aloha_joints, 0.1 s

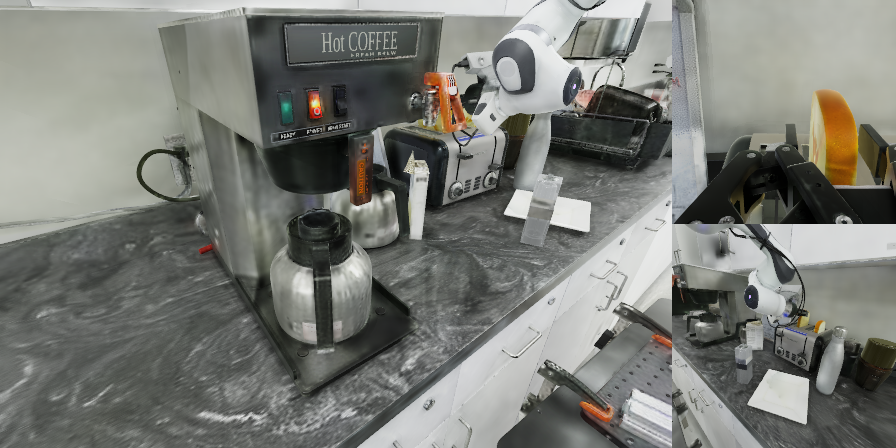R joints 29 18 -40 -116 158 149 28, 746 -105 254, 98 0 -22, 0 -100 1, 50. Camera 57 638 418, 76 -44 -48, -52 -85 -3
[0.510, 0.320, -0.699, -2.022, 2.750, 2.598, 0.495, 0.57]

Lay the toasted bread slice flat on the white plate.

[0.505, 0.365, -0.701, -2.005, 2.790, 2.578, 0.497, 0.57]
